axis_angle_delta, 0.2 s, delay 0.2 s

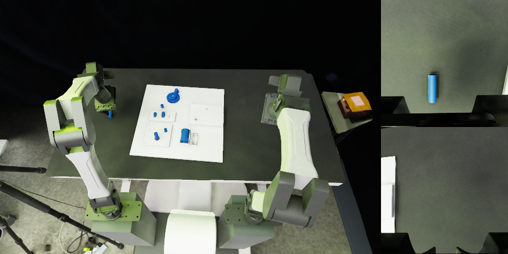R 290 -306 168, 55 -10 -83, -18 -98 0, 29. L 393 329 54, 34 5 -94, 13 -99 -1, 28. Camera -172 -42 878, 52 3 -85, 3 -100 -1

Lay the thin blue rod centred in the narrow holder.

right position: 0.0 0.0 0.0; rotation: -0.68 -0.58 0.45 0.1; gripper: 2.9
left position: 1.7 1.7 -0.2; rotation: -0.16 -0.95 -0.28 1.9; gripper: 2.7
